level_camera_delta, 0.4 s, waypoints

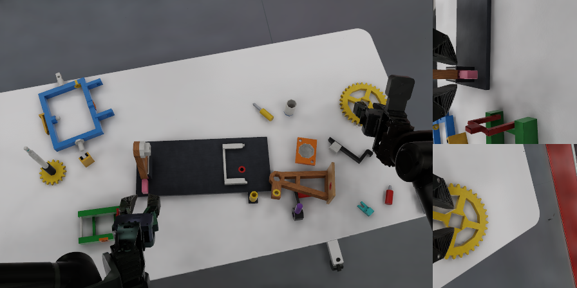R 398 1038 516, 10 71 70, 99 1 -14, 26. L -176 1022 269, -4 70 72, -100 0 -6, 27. Camera 1099, 0 93 37, 100 0 0

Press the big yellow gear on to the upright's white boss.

R502513515500500500499 L500500500500500500501
